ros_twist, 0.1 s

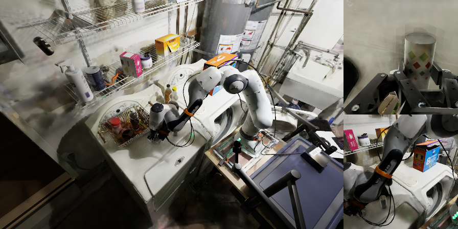R 383 561 9, 13 6 -99, -39 92 0, 41. Camera -208 868 988, 53 -42 -74, -60 -80 2

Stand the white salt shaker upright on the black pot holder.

twist: {linear: {x: -0.061, y: 0.056, z: 0.084}, angular: {x: -0.01, y: -0.01, z: -0.74}}
gripper: {position: 0.001}
